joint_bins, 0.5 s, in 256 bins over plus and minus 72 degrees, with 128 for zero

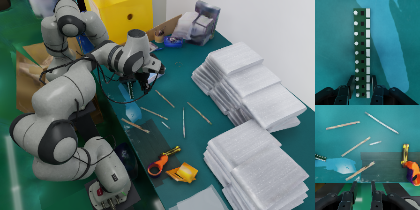R joints 7 -33 26 -135 14 107 26, 321 -89 371, 5 0 -100, -2 -100 0, 29. L joints -37 12 24 -159 -24 169 118, 377 293 12, 1 0 -100, -95 33 -1, 35. Camera 28 -723 1190, 30 51 -81, 86 -51 0

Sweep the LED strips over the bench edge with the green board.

128 128 128 128 128 128 128 84 126 126 131 127 131 127 126 13
